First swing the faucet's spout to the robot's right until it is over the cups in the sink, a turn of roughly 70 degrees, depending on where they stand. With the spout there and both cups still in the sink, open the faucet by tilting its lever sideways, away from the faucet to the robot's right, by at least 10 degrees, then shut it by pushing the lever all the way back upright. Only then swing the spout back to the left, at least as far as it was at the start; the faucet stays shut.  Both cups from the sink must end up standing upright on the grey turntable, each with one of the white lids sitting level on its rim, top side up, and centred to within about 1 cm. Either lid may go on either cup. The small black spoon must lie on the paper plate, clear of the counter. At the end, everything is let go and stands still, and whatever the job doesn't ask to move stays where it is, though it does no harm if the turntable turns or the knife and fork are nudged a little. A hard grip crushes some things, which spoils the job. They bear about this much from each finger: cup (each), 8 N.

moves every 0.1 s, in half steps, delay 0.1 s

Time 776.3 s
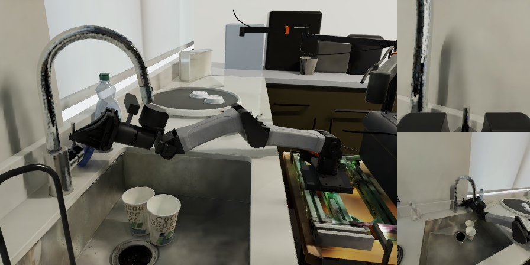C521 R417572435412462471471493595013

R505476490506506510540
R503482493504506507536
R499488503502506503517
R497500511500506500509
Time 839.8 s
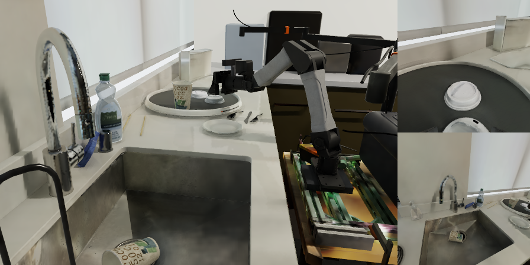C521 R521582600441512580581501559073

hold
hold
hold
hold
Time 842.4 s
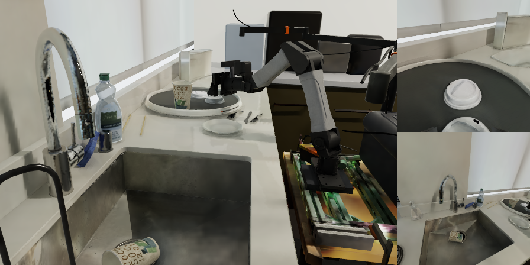C521 R520585601441514580581501559074

R494512513505500504500
R495510508507500503500
R497510507
R499516503
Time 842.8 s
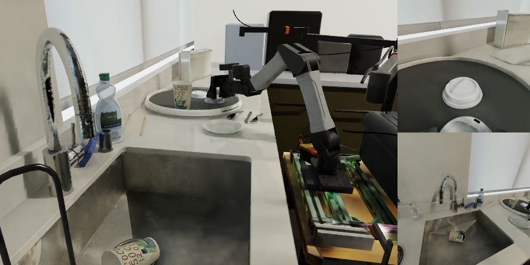C521 R518587603441512580581501559074

R500524500
R502530499499500498500
R505536497
R504540495495500496500
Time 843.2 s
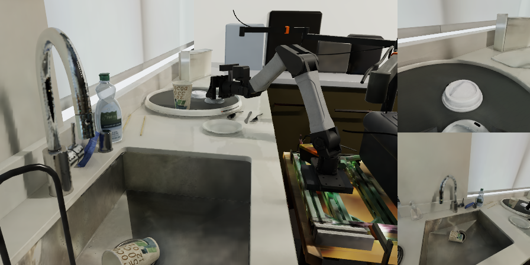C521 R518588604441510580581501559074

R506536494495500496500
R506534494495502496500
R506534494494500494500
R506534494494500494500
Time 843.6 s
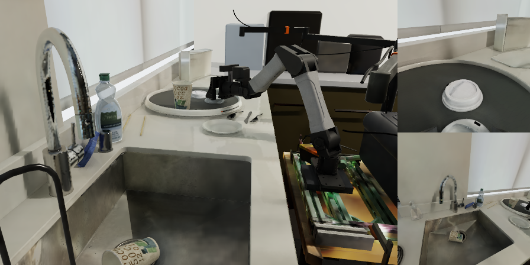C521 R518588604441509580581501559074

R506534494494500494500
R506534494494500494500
R506534494494500494500
R506534494494500494500
R506532494492500495500
R504532495491500494500
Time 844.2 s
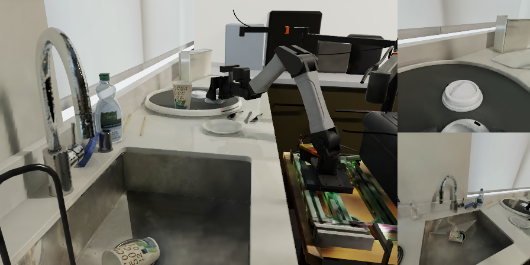C521 R518588604441507580581500559074

R504530495491500494500
R504530495491500494500
R504530495491500494495
R504530495491500494495
R504528495492500495495
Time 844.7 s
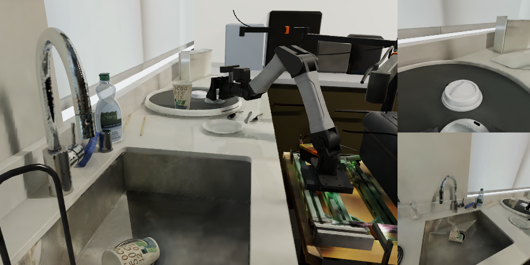C521 R518588604441507580581500559071

R504528495492500495495
R502528496492500495495
R504528495491500494495
R503530493491500494500
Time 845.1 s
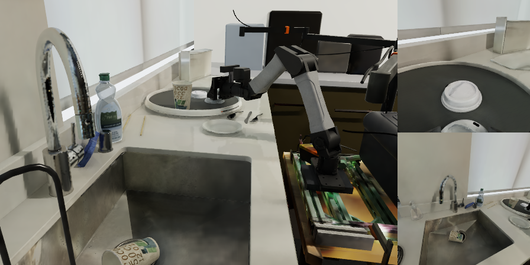C521 R518588604441507580581500559064

R501528494491500494500
R501528494491500494500
R503528493491500494500
R503528493491500494500
R501528494491500494500
R501528494491500494500
R503528493490500495500
R503528493491500494500
R501528494491500494500
R501528494491500494500
R503528493491500494510
R503528493491500494510
R501528494491500494509
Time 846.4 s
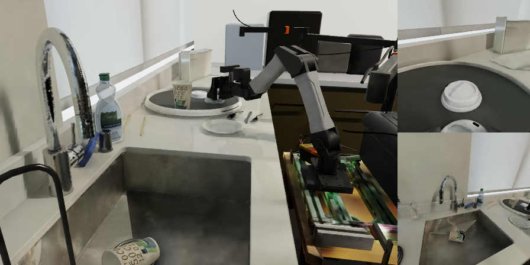C521 R519588604441507581581500559075

R500528493491500494500
R500528493491500494500
R500528493491500494500
R500528493491500494500
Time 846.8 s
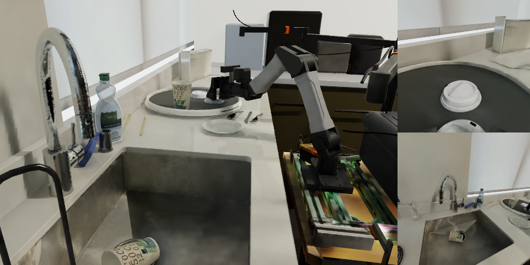C521 R519588604441507581581501559075

R500528493493500493500
R500528493493500493500
R500526493493500493500
R500526493493500493500
R500526493493500493500
R500528493493500493500
R501528494493500493500
R503512493492500491500
R502498492490500492500
R495490489492500491500
R490478487493500493500
R493478488496500493500
R496482490497500495500
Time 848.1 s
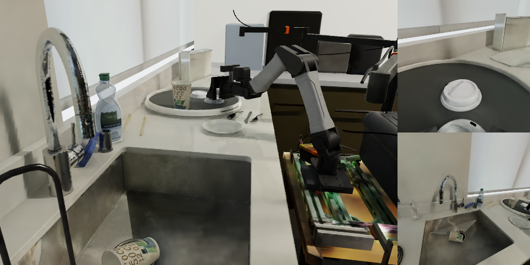C521 R519588604441509580581502559075

R496480490
R496482490
R496482490
R496482490
R496480490
R496480490
R496480490
R496480490
R496480490
R496480490
R496480490
R496480490
R496480490
R496480490
R496480490
R496480490
R496480490
R496480490
R496480490
R496480490
R496482490
R496480490
R496480490
R496480490
R496480490
R496464490
R496448490
R496450490
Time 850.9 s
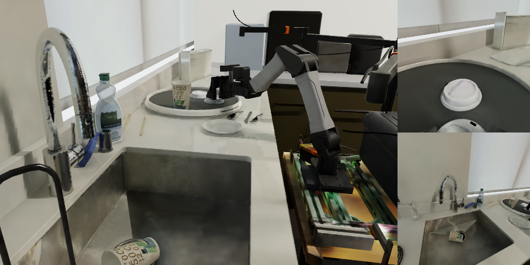C521 R519588604441511580581502559075

R496450490
R496450493
R494450494
R494450494
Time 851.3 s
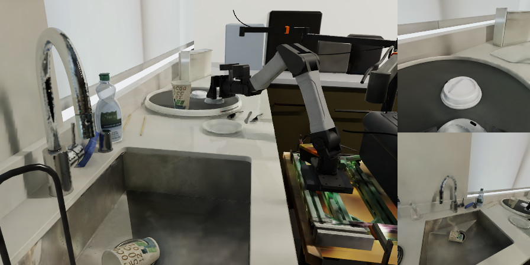C521 R519588603442514580581502559075

R494450494
R494450494
R494450494
R496438493503500498500
R496424493
R496404493
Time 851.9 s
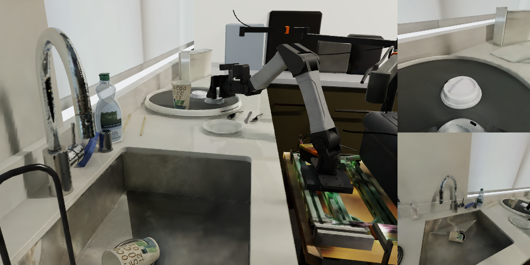C521 R519588603442515580581502559075

R494382494511500503500
R493384497513500506500
R492384498517500508500
R491384501521500511500
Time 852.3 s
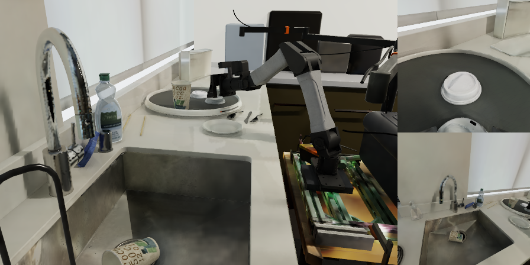C521 R520588602443523579581502558075

R489384502522500512500
R489384502524500511500
R489384502524500511500
R489386502525500513500
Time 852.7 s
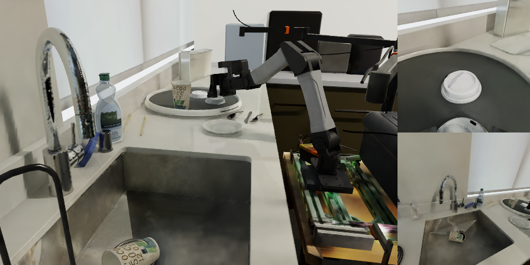C521 R520588602443525578581502559075

R488390507524500516500
R492402510522502517500
R495430510517502513500
R498466508511502507500
